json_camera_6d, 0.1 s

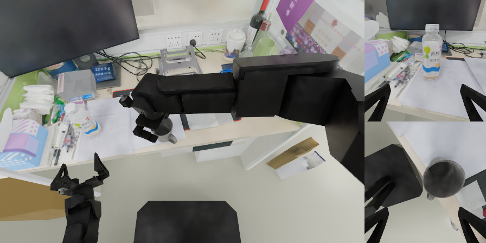R -75 17 519, 1 51 86, 38 -80 47, 99. L -338 134 539, -37 -80 47, 93 -32 18, 99. Base. Camera 629, 0 -50 -86
{"right": {"position": [-0.075, 0.017, 0.519], "rotation": [-0.927, -0.320, 0.199, 0.376, -0.801, 0.467], "gripper": 0.099}, "left": {"position": [-0.338, 0.134, 0.539], "rotation": [-0.006, -0.503, -0.864, 0.930, -0.320, 0.180], "gripper": 0.099}, "base": [0.000, 0.000, 0.000]}

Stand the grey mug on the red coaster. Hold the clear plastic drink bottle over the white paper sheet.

{"right": {"position": [-0.075, 0.017, 0.519], "rotation": [-0.927, -0.319, 0.199, 0.376, -0.800, 0.467], "gripper": 0.099}, "left": {"position": [-0.338, 0.134, 0.539], "rotation": [-0.005, -0.502, -0.865, 0.931, -0.319, 0.180], "gripper": 0.100}, "base": [0.010, 0.003, -0.005]}
